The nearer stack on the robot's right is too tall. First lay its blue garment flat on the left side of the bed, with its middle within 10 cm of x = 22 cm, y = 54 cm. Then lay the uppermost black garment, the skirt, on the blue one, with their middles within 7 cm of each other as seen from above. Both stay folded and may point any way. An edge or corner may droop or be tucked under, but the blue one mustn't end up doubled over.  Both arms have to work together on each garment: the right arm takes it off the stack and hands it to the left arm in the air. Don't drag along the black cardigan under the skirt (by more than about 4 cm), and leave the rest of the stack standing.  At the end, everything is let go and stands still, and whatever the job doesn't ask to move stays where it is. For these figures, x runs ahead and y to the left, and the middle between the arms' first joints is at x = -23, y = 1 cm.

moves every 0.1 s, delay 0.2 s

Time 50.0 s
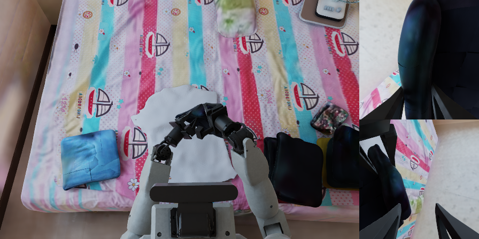C565 R524745375453547575476412540049e585795263 L514772381562500578566554448036e456800236

L500497500
hold
R505499497
R510497495
R521493491 L497499500
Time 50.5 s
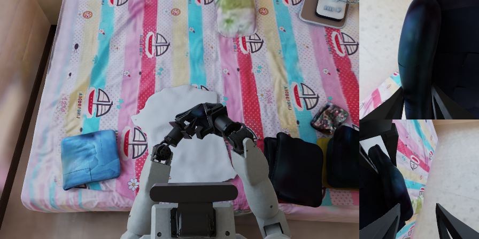C565 R524745375453547575476412540049e585794263 L514771381562499578566554448036e455800236

R528491486 L493499501
R538492484500504499500 L486497502e485500503
R541494482500507498500 L481497503500500501490e482500504
R540501481499514498500 L471495505500498505490
R538506483499520499500 L464493507500497507490
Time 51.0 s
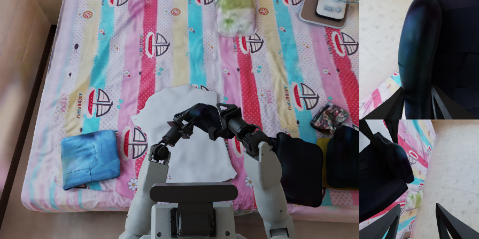C565 R540739369457545578479411540049e590794258 L510770381563499578566554448036e451800236

R532511486499521499500e501503471 L458490508500497510490
R527513487498521499500e497503475 L452490509499497513490
R519509491499515499500 L443490511499495517490
R511506494499509500500 L439488512500494520490
R504504497499504500500 L437488513499493523490
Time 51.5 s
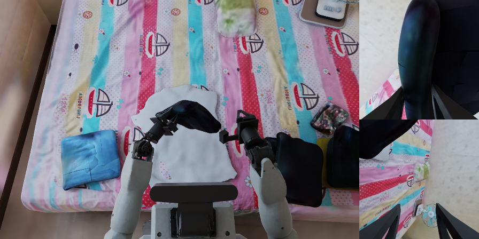C565 R557742364488546588493411545049e592795248 L488767384557512581558564450036e437798240

R501503498 L438489513499493525490
R500502498 L460491509500495516490
R500501498 L460491508500495516490
R500502498 L473496505499497512490e471488508
L462494507499496516490e460481511
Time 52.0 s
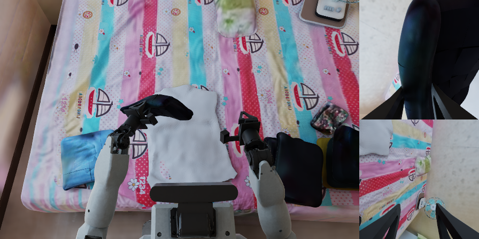C565 R558742364490546588494411546049e591795246 L463763389541530586539580454036e415792246

L466494508500495513490
L453493509500494516490
L441493510499493518490
L430497510499493518490
L423497511500494517490
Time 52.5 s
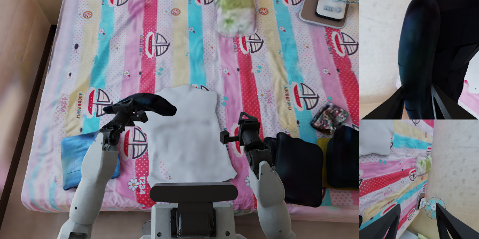C565 R558742363490547588494412546049e591795246 L445762390528542586520586452036e400785249

L426503507499495513490
L429508504499496510490
L433516500499497506490
L438521497498498503490e479484479
L446526492498498502490e485488476
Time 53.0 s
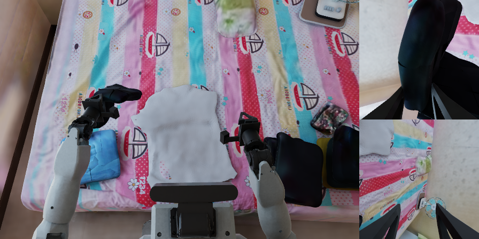C565 R558742363490547588494412546049e591795246 L410761394514545588505589454036e385775245

L452529488
L463532483
L471537480
L481541474
L486544470
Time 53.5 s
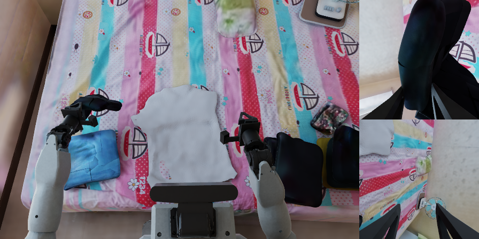C565 R558742363490547588494412546049e591795246 L390773388512546588503589454036e381771233

L493546466
L496547464
L497544462
L496543461
L495542461
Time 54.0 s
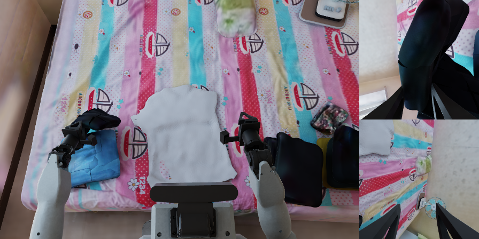C565 R558742363490547588494412546049e591795246 L388792373513544589504589455036e385772216

L495545460497498500490
L493545459497498500490e508493465
L493541460498498501490e508491467
L493539461497498502490
L493538462497498501490
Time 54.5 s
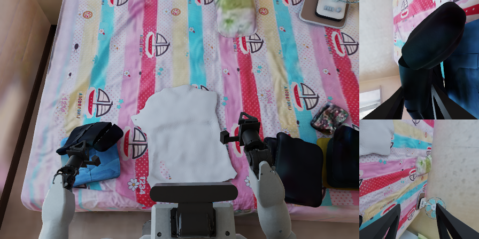C565 R558742363490547588494412546049e591795246 L390809355515543589505589456036e391771200

L493536463497497501490
L492535464497497501490
L494529469
L495525473
L495522477
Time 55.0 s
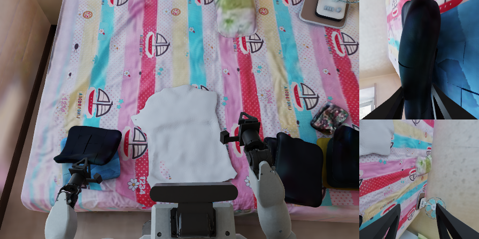C565 R558742363490547588494412546049e591795246 L389823340513545588505589454036e396769189

L496519480e514502488
L496516484e515505491
L496514487
L497512490
L496511491
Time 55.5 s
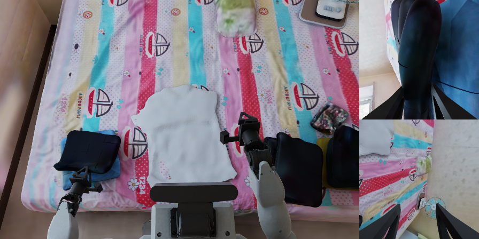C565 R558742363490547588494412546049e591795246 L389828334513543589506590456036e400769184

L496510492
L496510492e508503497
L496510493e508503498
L496510494497499501490
L496509495
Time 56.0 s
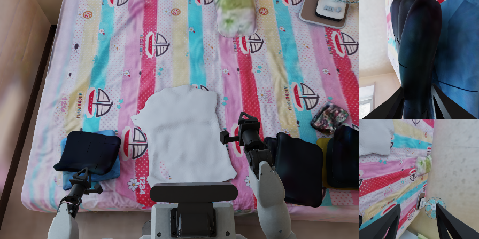C565 R558742363490547588494412546049e591795246 L389828333513543589505590456036e402769183

L496509495497499501490
L497508496
L497508496
L497507497
L497506497
L498505497
L498504498
L498503498
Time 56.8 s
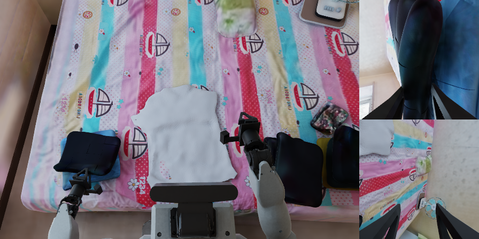C565 R558742363490547588494412546049e591795246 L388829332513544589505589455036e403770183

L498503498
L499502499
L499502499
L499502499
L499502499
L499502499
L499502499
L499501499
L499501499
L499502499
L499502499
L499502499500500500527
L499501499500500500527
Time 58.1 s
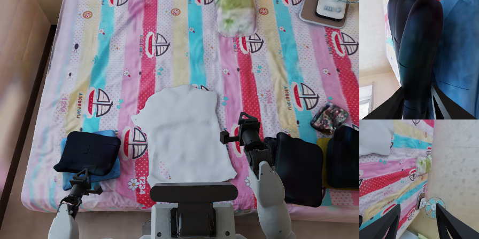C565 R558742363490547588494412546049e591795246 L388829332513544589505589455035e403770183

L499501499500500500524
L504495502501501500508
L504497502
L504497501
L504497501
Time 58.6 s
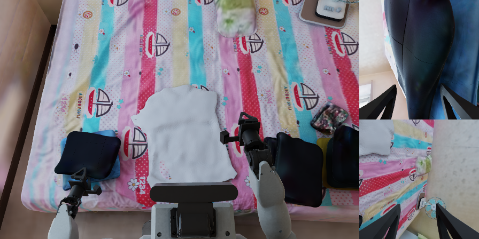C565 R558742363490547588494412546049e591795246 L387830332511545588505589454060e403769183

L503496501
L503495501
L502490498
L502486496e509500493
L500480489e513498486
L500475486504500499500
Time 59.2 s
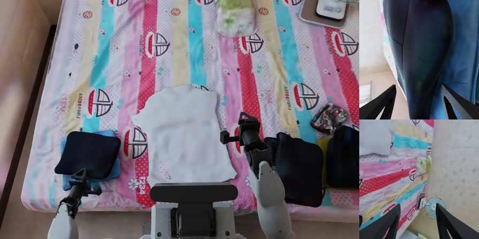C565 R558742363490547588494412546049e591795246 L387830330512548587504587451061e404768181

L501467484504500499500
L502461485504500499500
L505446493504501499529e520497483
L509439500504501499529e525504488
L511435508505500499517
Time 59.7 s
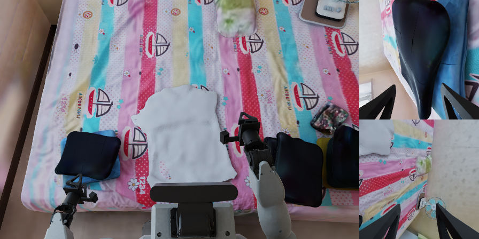C565 R558742363490547588494412546049e591795246 L386819319511551585503586449073e408765173

L514436512506501499500
L509449512505501500500e517514505
L504464508504500501500e526521508
L504478508505499499500
L504484508505500499500
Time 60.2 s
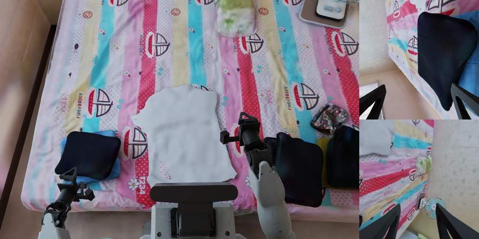C565 R558742363490547588494412546049e591795246 L389798321511550586504586449089e415766170

L502486507505501500500
L501486506505501500500
L501487506504501500500
L500487506504501500500
L501490505503501500500
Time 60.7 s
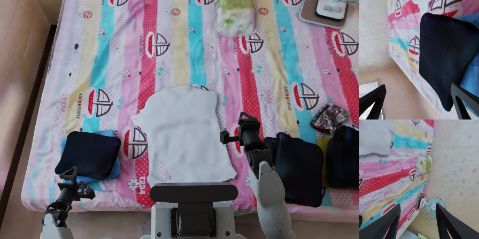C565 R558742363490547588494412546049e591795246 L390796321511548587506587451089e420769171

L501494503
L501497501
L500498501
hold
hold
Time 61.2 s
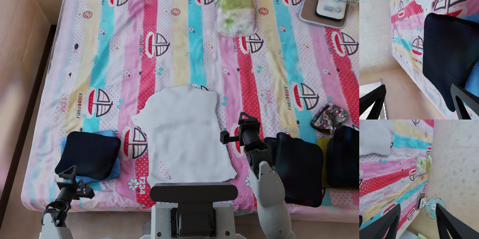C565 R558742363490547588494412546049e591795246 L390794322512547588505588453089e419769171

hold
hold
hold
hold
hold
